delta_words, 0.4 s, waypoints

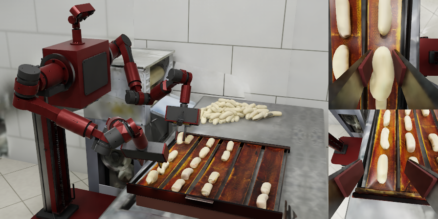R -50 703 1331, 18 78 60, 96 -1 -27, 69. L 74 755 1678, -12 91 -39, -95 0 32, 29. Camera 860, 0 34 94, 100 0 0

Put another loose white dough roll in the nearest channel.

R down 3 near 1 tipaway 0 open 1 L down 19 tipaway 1 close 2
